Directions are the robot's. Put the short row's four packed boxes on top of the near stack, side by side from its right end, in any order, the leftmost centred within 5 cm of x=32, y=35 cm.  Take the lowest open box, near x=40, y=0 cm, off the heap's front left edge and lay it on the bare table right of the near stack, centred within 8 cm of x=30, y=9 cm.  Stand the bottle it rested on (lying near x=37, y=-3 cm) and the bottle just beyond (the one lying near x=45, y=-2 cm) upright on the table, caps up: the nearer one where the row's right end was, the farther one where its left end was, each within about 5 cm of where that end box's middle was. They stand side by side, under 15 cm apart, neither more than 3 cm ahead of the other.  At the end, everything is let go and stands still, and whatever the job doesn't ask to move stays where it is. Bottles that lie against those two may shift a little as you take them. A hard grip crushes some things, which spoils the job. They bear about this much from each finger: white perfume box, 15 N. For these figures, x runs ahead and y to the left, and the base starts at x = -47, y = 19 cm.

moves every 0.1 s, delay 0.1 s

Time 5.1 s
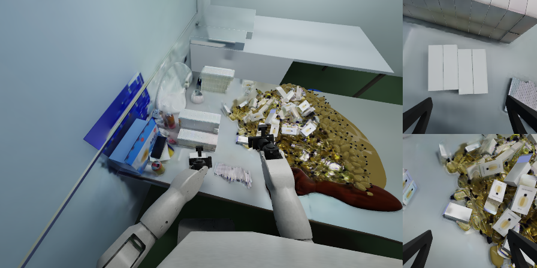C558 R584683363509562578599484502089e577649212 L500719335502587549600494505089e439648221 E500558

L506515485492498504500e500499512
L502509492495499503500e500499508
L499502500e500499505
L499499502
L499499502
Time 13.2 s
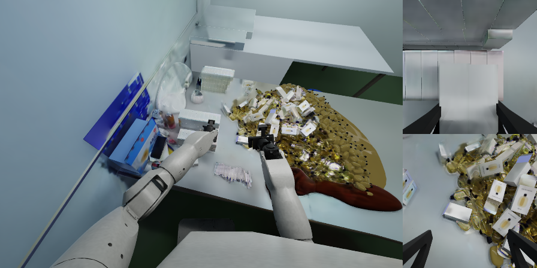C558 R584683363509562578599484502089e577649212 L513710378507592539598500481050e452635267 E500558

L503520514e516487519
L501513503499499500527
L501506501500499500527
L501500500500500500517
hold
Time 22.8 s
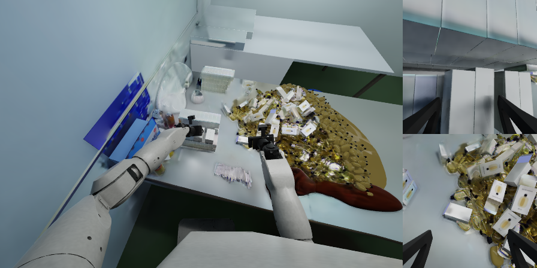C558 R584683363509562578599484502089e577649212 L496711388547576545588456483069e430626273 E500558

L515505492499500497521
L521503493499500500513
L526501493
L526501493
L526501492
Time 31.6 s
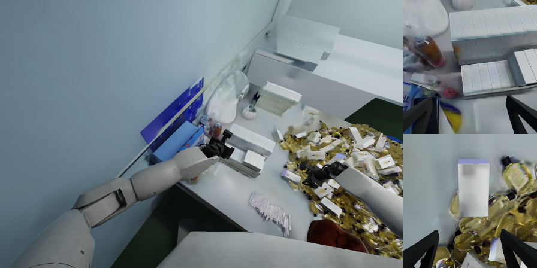C558 R661724307488599508560501580073e655609214 L534687344543571556579500439089e419634257 E500558

R517502471500503500500 L522500485499503500500 B516510519
R510503478 L515500490 B512507513
R505503488 L508500494 B508505507
R501501498 L502501497 B505503503
L502502497
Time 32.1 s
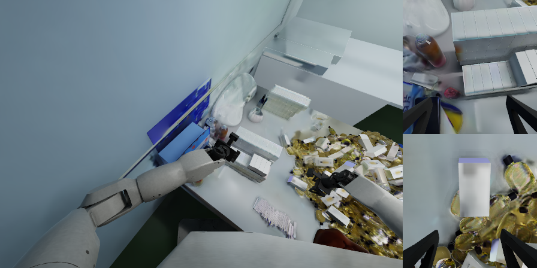C558 R666721297488599507563502578073e656602207 L540683341545571554577500436089e422632257 E500558

L502502497
L502501497
L501501498
hold
hold
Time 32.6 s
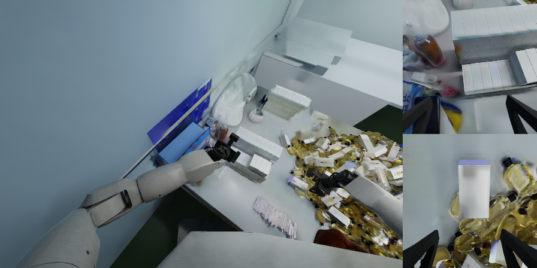C558 R666721297488599507563502578073e656603208 L540683340545571554577500436089e422632257 E500558

hold
R496506505
R492512509
R484522518500499500500
R477531521
R479532518
R485529513
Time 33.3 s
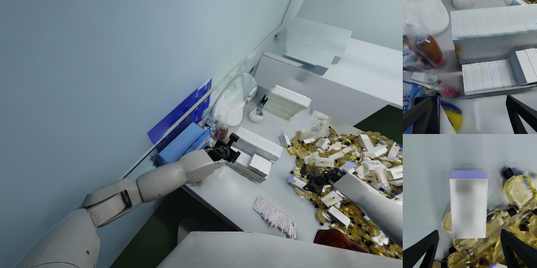C558 R662730303489599507562501578073e650610213 L540683340545571554577500436089e422632257 E500558

R495525506
R501521502
R500512501500500499495
R499504503500500500495
R497500502500500500494
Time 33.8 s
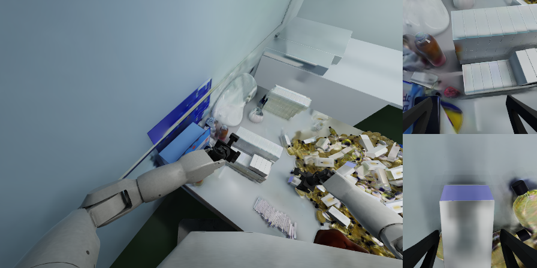C558 R660740304489599508562501578070e644618218 L540683340545571554577500436089e422632257 E500558

R498500502500500500494
R499501500499500500494
R499500500499500500494
R498500500500500500494
R499500500500500500494
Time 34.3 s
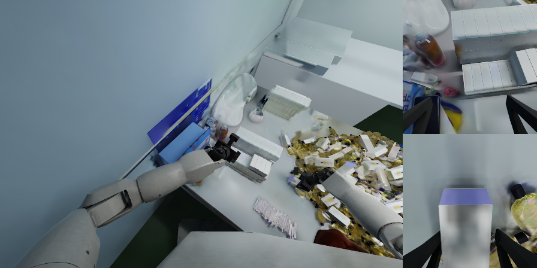C558 R660740305489599508562501578059e643618219 L540683340545571554577500436089e422632257 E500558

R499501499500500500494
R500500500500500500494
R500500500500500500495
hold
hold
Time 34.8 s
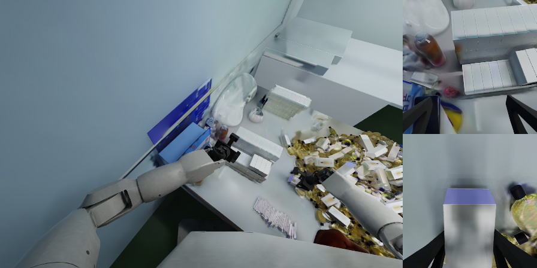C558 R659739305489599508562501579052e644618219 L540683340545571554577500436089e422632257 E500558

hold
R500500500500500500507
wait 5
R499489499
R498477500
R492471500
R494473494
R497486493
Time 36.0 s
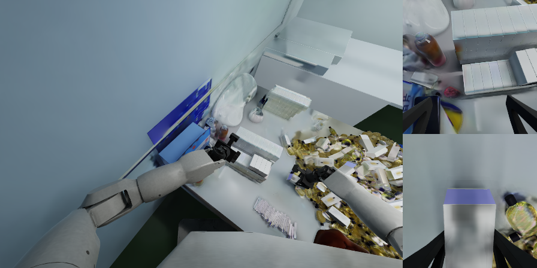C558 R655732307488599508562501579052e647615216 L540683340545571554577500436089e422632257 E500558

R499496495
R502501498
R501500500
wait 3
R492501496501504501500
R483503493503508502500
R467508485504512505500
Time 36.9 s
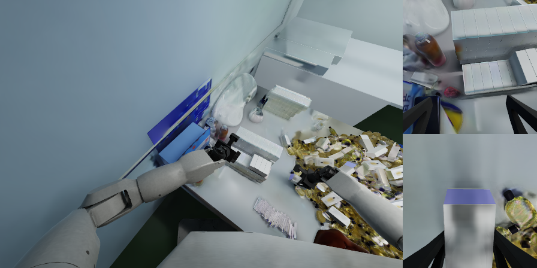C558 R654729306489599510565499576052e649612212 L540683340545571554577500436089e422632257 E500558

R470510484502509504500
R463513479502511505500
R476508486502509503500
R466507485504512505500
R458512479504516506500
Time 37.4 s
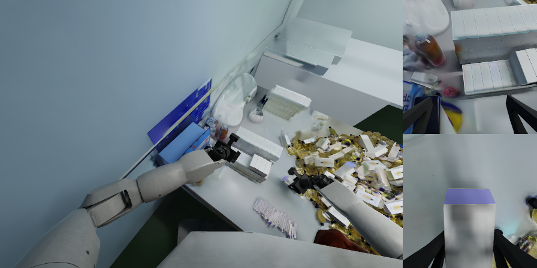C558 R641732301486597520578499562052e645617201 L540683340545571554577500436089e422632257 E500558

R460517483504514506500
R465529479501508505500
R483528488500504502500
R496522498
R503511501500501500518
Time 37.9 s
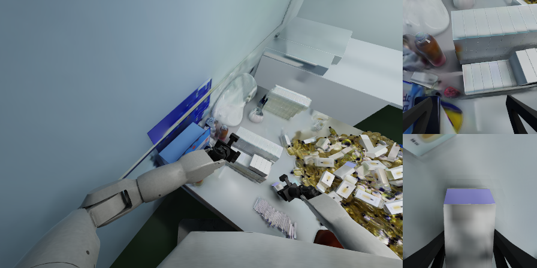C558 R627742292484595525588502548052e635624192 L540683340545571554577500436089e422632257 E500558

R504500508501500500518
R501498505501500500512
R500498503
hold
hold
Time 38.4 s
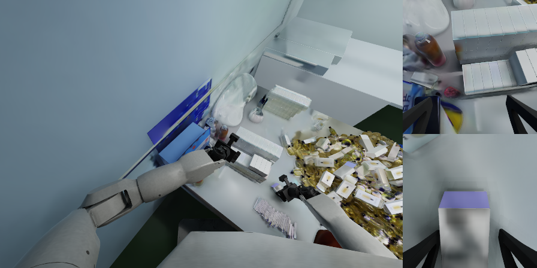C558 R628743294484595526588502547069e634625193 L540683340545571554577500436089e422632257 E500558

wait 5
R500489500
R500479500
R511465506498503498500
R522460507495507496500
R537473518493512493493
R545488526491516491493
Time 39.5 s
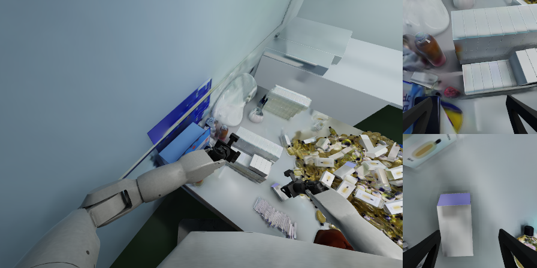C558 R634730297489597523591500541068e638622193 L540683340545571554577500436089e422632257 E500558

R550499530490519490486
R545497536492519492486
R544498536491519492486
R547499535490520491494e532464578
R557500534488521490500e533455590
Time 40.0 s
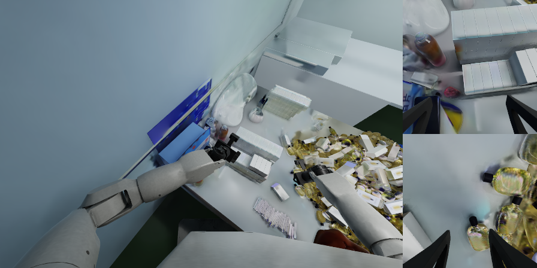C558 R652730309507599509598492516045e637624210 L540683340545571554577500436089e422632257 E500558

R581495541487526485500e523454607
R583504533488524485500e512463600
R578510530490522487500e501472595
R572506525491519488500e499475582
R568501521493517488500e499478569
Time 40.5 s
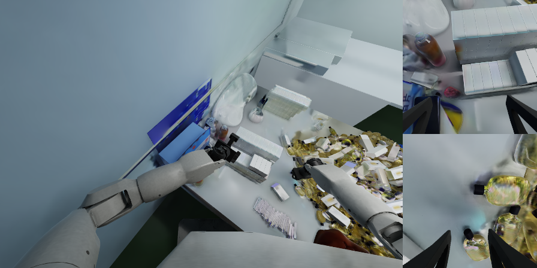C558 R657736314510599499599490507044e641619226 L540683340545571554577500436089e422632257 E500558

R563495520495514489500e500480556
R555490519497511490500e501482544
R545487517499509492500e501486531
R531488513500506495500e501490519
R515491509501502498500
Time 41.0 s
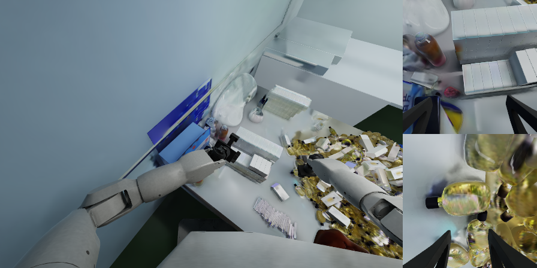C558 R671737318519598491598481495044e640615240 L540683340545571554577500436089e422632257 E500558

R502496504
R499502497
R499502496
R500502497
hold
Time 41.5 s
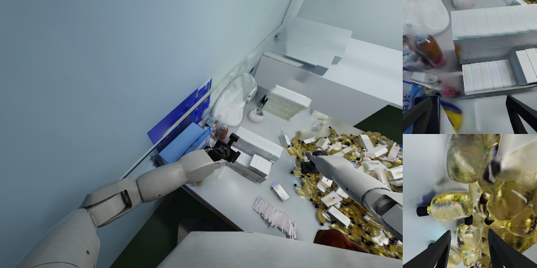C558 R674734321520598493598480494044e641614243 L540683340545571554577500436089e422632257 E500558

hold
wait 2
R501509494500501500493
R502518489500502500493
R502525488500502500491
R500528490499501500495
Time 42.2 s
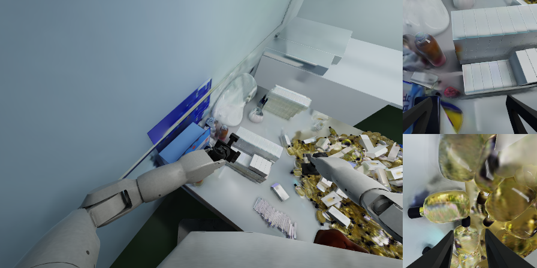C558 R676737319520598493598479492036e639615243 L540683340545571554577500436089e422632257 E500558

R497522496
R497515500
R498506508501500501493
R500502509501500500493
R500500507501500500486
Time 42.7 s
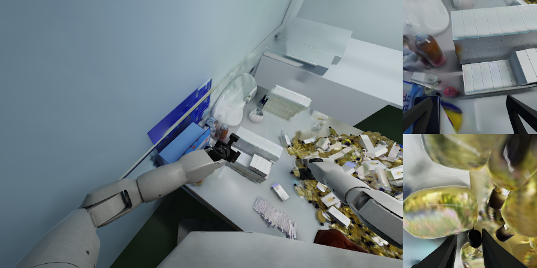C558 R676747315519598491598480492027e632620247 L540683340545571554577500436089e422632257 E500558

R498500504501500500486
R499500502500500500488
R499500501500500500490
R498494502500500500494
R496487502500500500494
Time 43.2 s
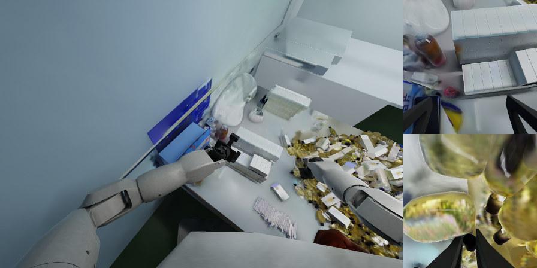C558 R676747316520598491598479492015e632619248 L540683340545571554577500436089e422632257 E500558

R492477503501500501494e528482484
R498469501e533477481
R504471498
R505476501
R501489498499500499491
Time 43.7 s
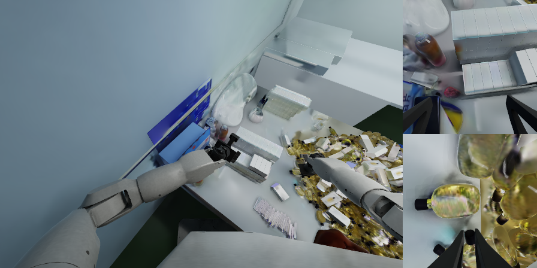C558 R671736319519598493598480492010e641613242 L540683340545571554577500436089e422632257 E500558

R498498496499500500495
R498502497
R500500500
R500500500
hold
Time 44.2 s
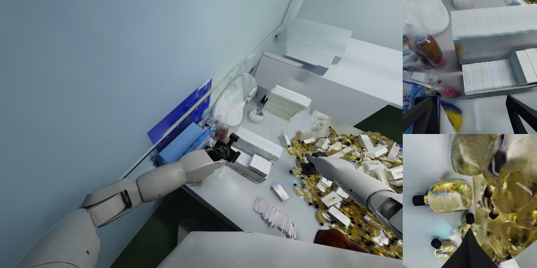C558 R672733319520598493597479492000e643612241 L540683340545571554577500436089e422632257 E500558

hold
R500505497500496500537
R501511495500493500537
R503516493500491500528
R506517493500491500508
R505519495500494500500
R503518502
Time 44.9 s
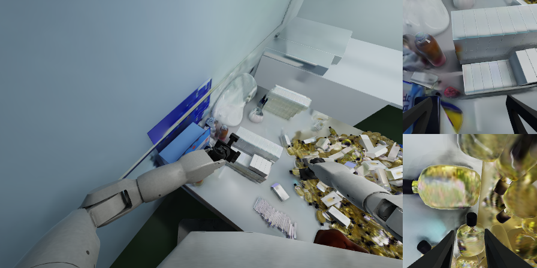C558 R673741313520598493598480505036e642613241 L540683340545571554577500436089e422632257 E500558

R501515504
R498511504e489505513
R499506502e495500509
R500500504
R500498505
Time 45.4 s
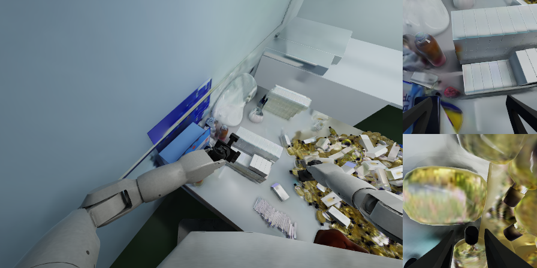C558 R674747313521598494598480506036e637616245 L540683340545571554577500436089e422632257 E500558

R500499502
hold
R500502501500500500493
R501503501500500500493
R500503502500499500486
R498501502500499500486
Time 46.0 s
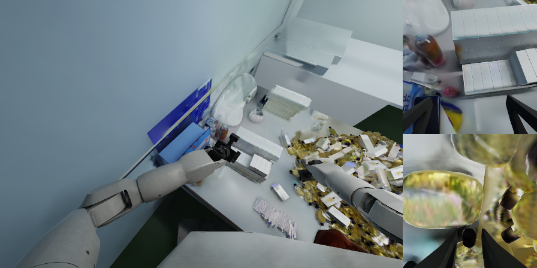C558 R675747313520598494598480505027e637616246 L540683340545571554577500436090e422632257 E500558

R499501502501499499486
R501500501500500499489
R500493500500500500490
R497486501500500500491
R493477501500500500494
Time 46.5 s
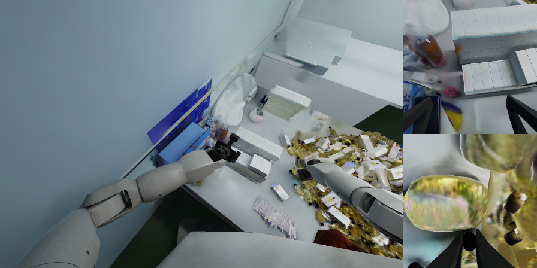C558 R672747315520598495598480507015e637616246 L540683340545571554577500436090e422632257 E500558

R498470499
R501472498
R501478496
R501490495e511488496
R500497497e506492500
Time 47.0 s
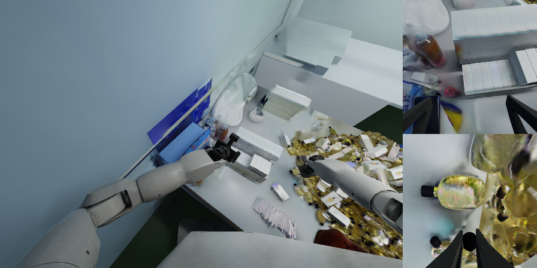C558 R669736316520598495598480506015e646609240 L540683340545571554577500436090e422632257 E500558

R503499498
R504495505
R503495505
R503497502
R503498501
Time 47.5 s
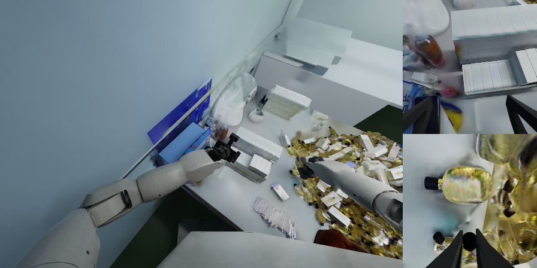C558 R668736314520598494598481506015e647607240 L540683340545571554577500436090e422632257 E500558

R503499500
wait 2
R492493495503500503490
R483487490506500506490
R470477481512500511490
R464474467514499512490
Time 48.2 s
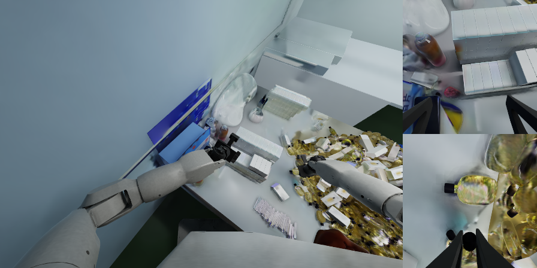C558 R663731317514599503599486504015e652603236 L540683340545571554577500436090e422632257 E500558

R458478460515499511490e533458454
R467485467511499508490e522469468
R463487471513499507490
R475494480509500503490
R460493481513499504490
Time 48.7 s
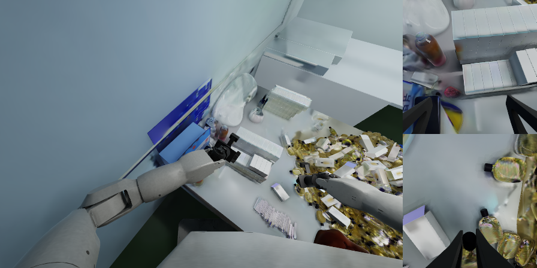C558 R647723303501597525600498503015e663589220 L540683340545571554577500436090e422632257 E500558

R476497486510500501490
R460496480514500503490
R453499474518500502490
R439498468522499502490
R433502468522500503490
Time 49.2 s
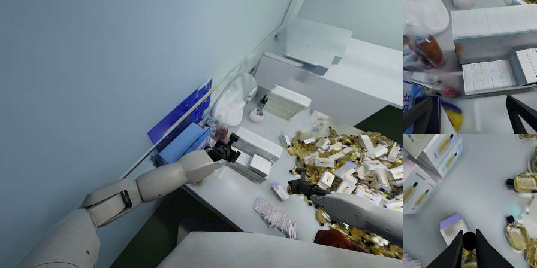C558 R630717300500584554600498502015e664587213 L540683340545571554577500436090e422632257 E500558

R429503475522500504490
R426505486523500504490
R428505493522500504490e469552480
R449505497514500504490e475539484
R450506504514501504490
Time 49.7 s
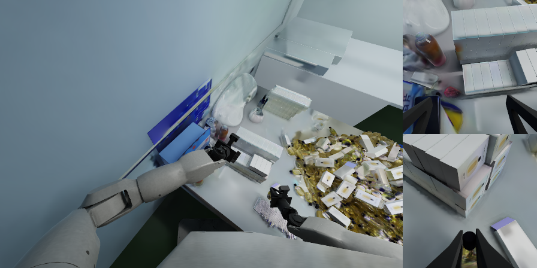C558 R600717292498558581600500503015e656602205 L540683340545571554577500436090e422632257 E500558

R445508506518501503490
R434509516522502503490e446560491
R418509522523501505490e432567492
R413509527525501505490e420570493
R413510531527501505490e407571495
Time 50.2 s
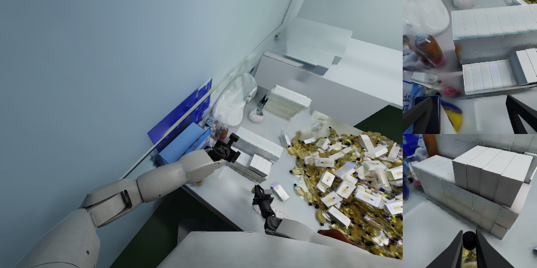C558 R580719298497535594600502502015e640620202 L540683340545571554577500436090e422632257 E500558

R420515528525501505490e404565495
R423519526523501505490e400561496
R435524518518501504490e408551495
R448529511512501503490e418542494
R460528505508500503490e432532494
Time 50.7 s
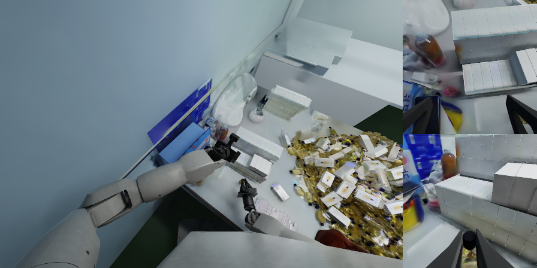C558 R563722308498513599600504502015e619637201 L540683340545571554577500436090e422632257 E500558

R471526500504500502490e447523493
R480518495e466513494
R488509493
R494501496
hold
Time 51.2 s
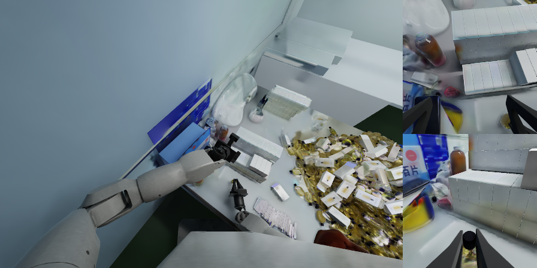C558 R554730309498508600600506502015e602644199 L540683340545571554577500436090e422632257 E500558

R499500498
R499500498
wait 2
R499500500500500501540
R499500500500500501540
R499500500500500500531
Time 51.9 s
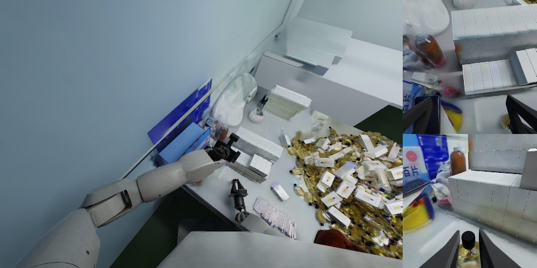C558 R554730308498507600600506502033e602644199 L540683340545571554577500436090e422632257 E500558

R499501499500500500511
hold
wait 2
R501489493
R501478487
R522475477493499499500
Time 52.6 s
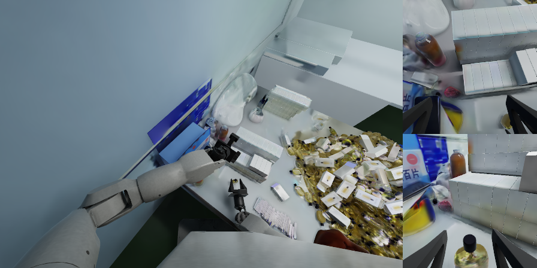C558 R554726308498507600600507501053e605643198 L540683340545571554577500436090e422632257 E500558

R547481471485499498500e556466463
R570486469478499496500e570454465
R576490470477499496500e571450473
R556493474481498497500e557457484
R552493478481498498500e553457491
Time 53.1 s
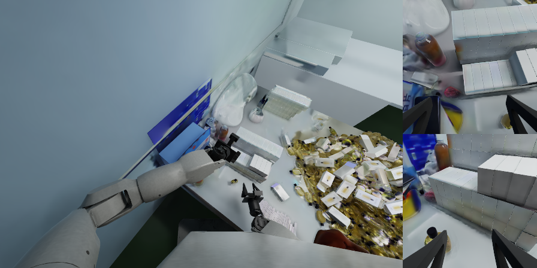C558 R573720299498528596600505500053e625630187 L540683340545571554577500436090e422632257 E500558

R541494485485498498500e540465496
R545495487485498497500e539464501
R535497489488498498500
R540498492486497497500
R531501495488497497500
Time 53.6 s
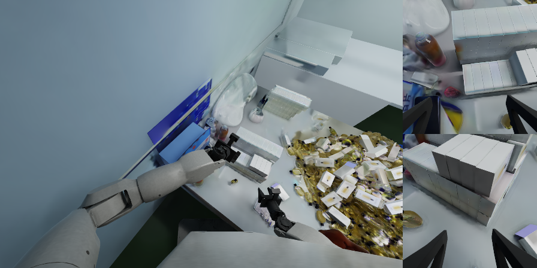C558 R592718292497552585600502502053e644614186 L540683340545571554577500436090e422632257 E500558

R539499497485497496500
R530498499489498497500
R539500502485496496500
R549504505480494495500
R557506509476493494493
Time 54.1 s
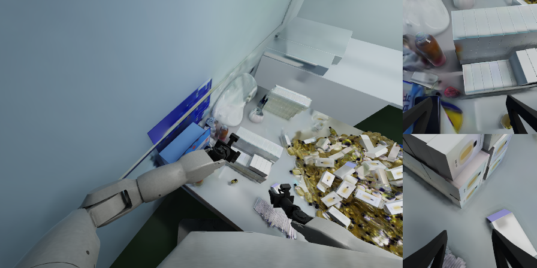C558 R608721289495573568600499508053e654603192 L540683340545571554577500436090e422632257 E500558

R563501521478494492493
R559501526478494492493e507494526
R549504523479493494500e500503524
R530504515487496496500
R524506513489497497500
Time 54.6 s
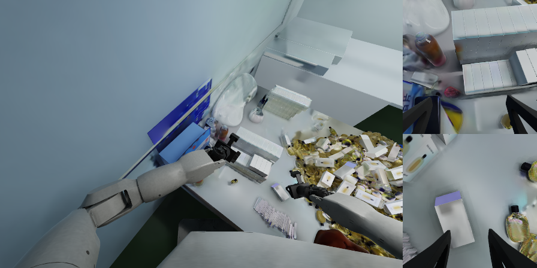C558 R635724296499594533598494521044e660596204 L540683340545571554577500436090e422632257 E500558

R515505509490497498500
R530510509483496496500
R541510518480494495500
R553511527476493493500e484518555
R546519524481494494500e481521552
